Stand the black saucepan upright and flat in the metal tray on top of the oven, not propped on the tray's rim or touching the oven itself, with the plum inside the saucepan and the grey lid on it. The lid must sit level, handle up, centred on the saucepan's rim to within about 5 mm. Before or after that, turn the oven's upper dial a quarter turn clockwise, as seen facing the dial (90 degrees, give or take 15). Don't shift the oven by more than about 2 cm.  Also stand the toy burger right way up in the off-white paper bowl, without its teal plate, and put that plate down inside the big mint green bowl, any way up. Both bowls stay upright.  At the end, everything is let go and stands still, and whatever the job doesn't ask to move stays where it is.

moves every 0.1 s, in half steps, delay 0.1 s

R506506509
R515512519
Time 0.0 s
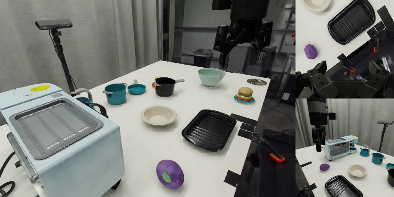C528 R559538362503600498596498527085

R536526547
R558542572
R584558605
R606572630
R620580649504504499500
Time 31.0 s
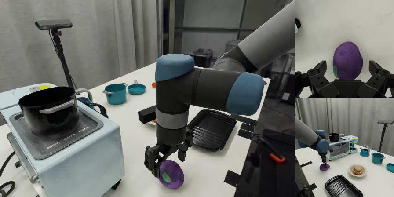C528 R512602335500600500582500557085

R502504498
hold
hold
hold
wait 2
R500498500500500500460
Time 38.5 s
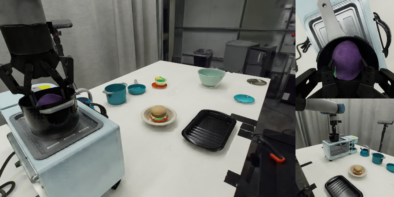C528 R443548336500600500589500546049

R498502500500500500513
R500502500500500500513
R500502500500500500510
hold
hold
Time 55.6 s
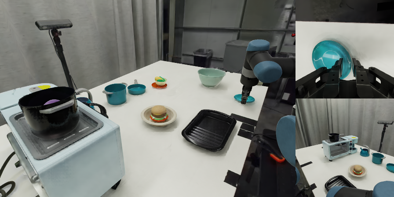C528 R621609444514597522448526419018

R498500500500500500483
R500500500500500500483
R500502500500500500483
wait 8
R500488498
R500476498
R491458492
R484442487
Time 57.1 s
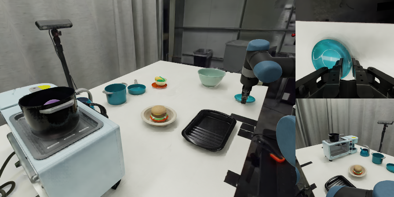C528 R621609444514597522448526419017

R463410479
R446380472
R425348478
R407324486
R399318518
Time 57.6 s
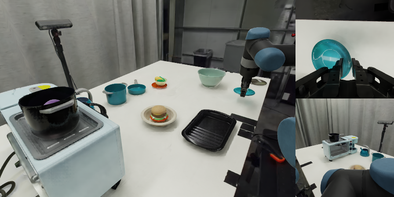C528 R615595441514597521448525419017

R393318547
R399342593493500505490
R406364631486500510490
R422404666472500517490
R433438691463500524490
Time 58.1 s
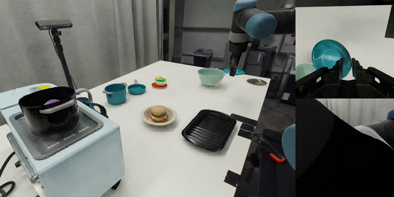C528 R600571450512597519447522418017

R451476706454500528490
R463504717451500531490
R480524704454500530490
R491536690460500527490
R498536648470500521490
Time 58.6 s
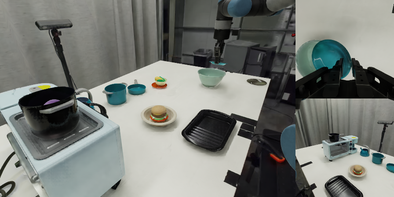C528 R592567481498600497446496416017

R503534615479500514490
R503524572486500508490
R504514543493500505490
R504508523
R504502511
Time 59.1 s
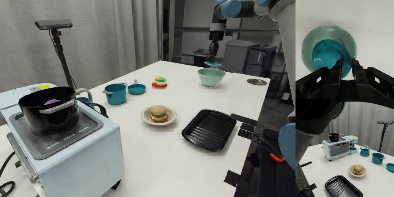C528 R592572497491599486447483417017

R503500505
R504500503
hold
hold
hold
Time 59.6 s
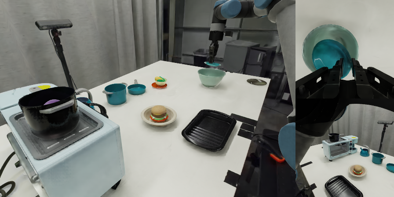C528 R592572498491598485447483417017

hold
R500512498
R500524498
R500552498
R501578496498500502490
R501598496
R503612494
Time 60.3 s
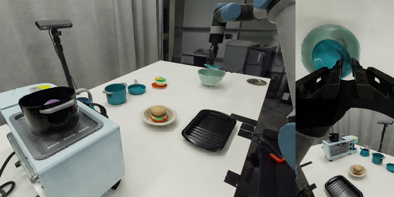C528 R592577498490598485447483417017

R503614494
R503612494
R501596496
R501578496
R499554496
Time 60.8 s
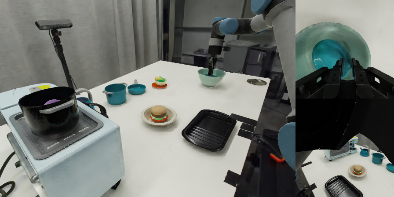C528 R593593498490598485447482417017

R499534496
R498520498
R498512498
R498508498
R498504498
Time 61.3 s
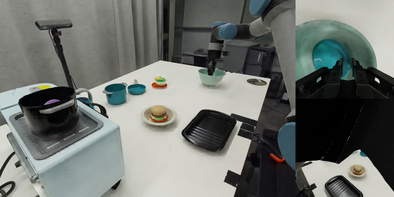C528 R593598497490598485447482417017

hold
hold
R500500500498500500517
R500498500498500500517
R500498500498500500517
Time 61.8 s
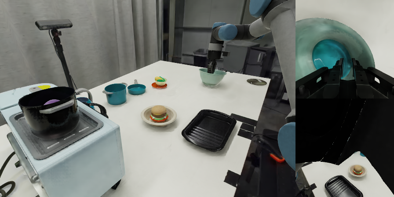C528 R593598497490598484447481417017

R500498500500500500517
R500498500500500500511
hold
hold
hold
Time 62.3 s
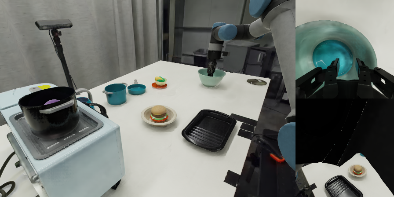C528 R593598497490598484447481417034

R500484502
R500470502
R500434502
R500400502
R508380501502504500500
R516370503
R555380510504514499500
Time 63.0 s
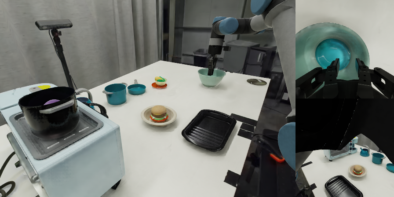C528 R593589497490598483447481418034

R593394516506522499500
R642420525508536500500
R682440530513546498500
R707462533514556499500
R723480536517564497500
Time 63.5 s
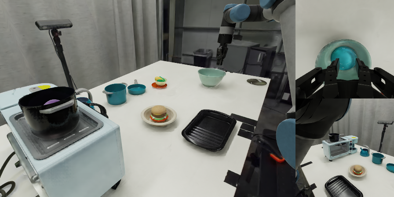C528 R608576500488599488436483425034

R731496536517568497500
R733506536517572497500
R736516534517570497500
R736524534517570497500
R726540531514562499500
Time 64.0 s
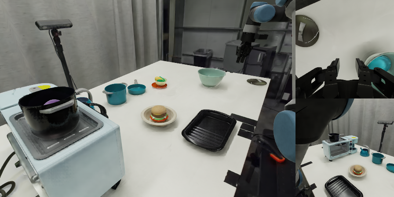C528 R641576506488599500414490450034

R718554529513556498500
R677566523508542500500
R641574519506530499500
R593574512504518499500
R556570506502510500500
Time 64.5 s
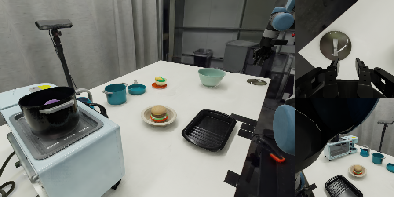C528 R670583510490599509404493473034

R532552504
R516536501
R508522500
R504512499
R503508496
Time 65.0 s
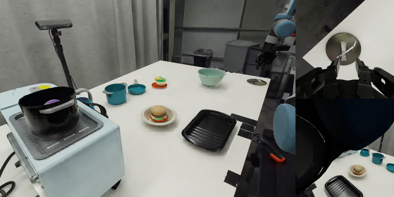C528 R675590511491599510403493476034

R503506496
R502504498
hold
hold
hold
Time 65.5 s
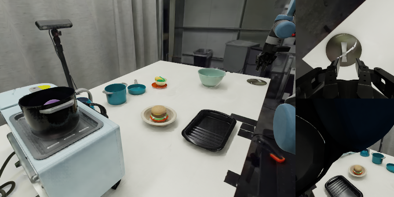C528 R676591510490599510403493477034

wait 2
R500508502
R502518502
R505548507500502498500
R508572510
R508584510
R507586507
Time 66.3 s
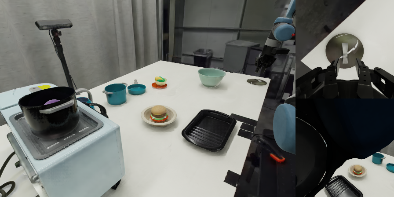C528 R676596511491599510403493477034

R503574505
R502560502
R502542500
R500526500
R500514498
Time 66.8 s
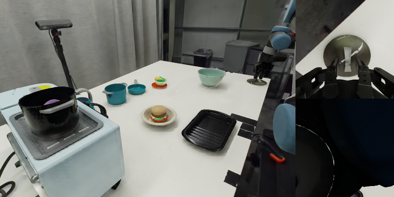C528 R677606512491599510403493477034

R500508498
R500504498
hold
hold
hold
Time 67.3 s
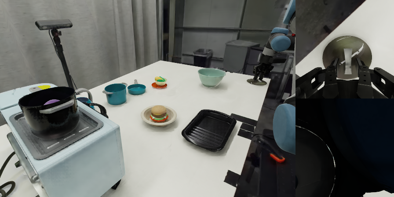C528 R677607512491599510403494478034

hold
R500498500502502500466
R500498500502502500466
R500498502502502500466
R500496502
R500496502500500500480
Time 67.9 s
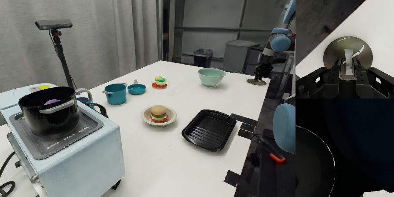C528 R677608512491599511403494478017

R500498500500500500487
R500498500500500500487
R500498500500500500487
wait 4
R500482500
R500468500
R500434500
R498406500
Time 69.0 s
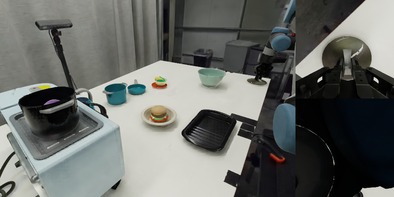C528 R677606512491599510403493478013

R475382483
R450366464
R411364434
R377366409
R350378388
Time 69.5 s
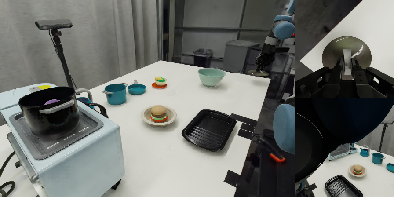C528 R672589508491599511403493479013

R332390375
R322402366
R316410363
R313418361
R311424358
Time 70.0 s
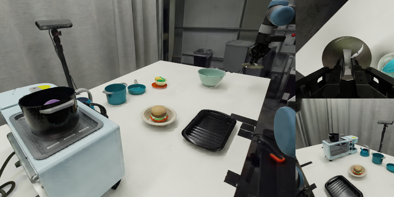C528 R648573490491599511403493479013

R309430356
R308434356
R308438356
R308440356
R306442355
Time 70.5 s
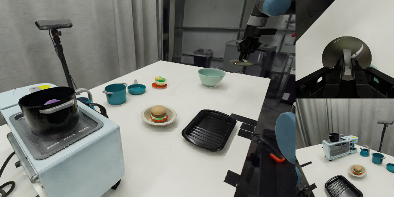C528 R619562469491599511403493479013

R306446353
R306448353
R306450353500504500490
R306452353500510500490
R306452353500514500490
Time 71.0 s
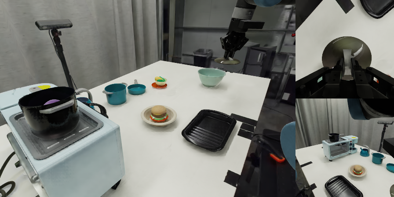C528 R590553447491599511402493479013

R306454353500520500490
R304456353500524500490
R304458353500528500490
R304458353500532500490
R304460353500534500490
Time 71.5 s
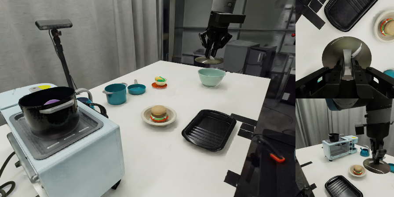C528 R560546426492599512401493490013

R304458353500536500490
R304458355500538500490
R302460355500538500490
R302462355500538500490
R302464355500540500490
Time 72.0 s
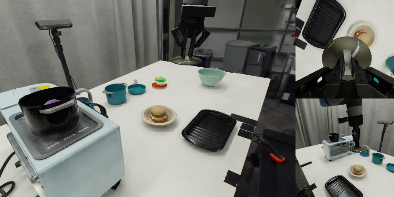C528 R531540404494599513401493509013

R300466354500540500490
R299468356500540500490
R299468356500538500490
R297470356500538500490
R297472356500536498490
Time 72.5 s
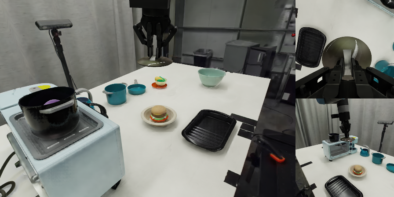C528 R501534383497599513405493529013

R297474356500534498490
R298476354500532498490
R298476354502530500490
R308480362502526500490
R321484372502522500490
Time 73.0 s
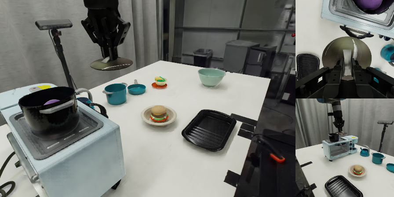C528 R471529362500599514411493546013

R355490397500516500490
R387494420500512500490
R427500447500508500490
R455502469
R475504483
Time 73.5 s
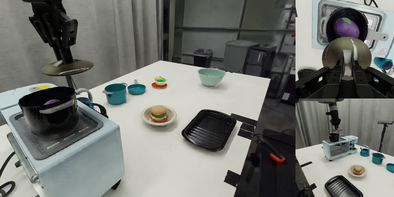C528 R451527347500599514416493553013

R485506491
R491506494
R494506497
R496506499
R498504500
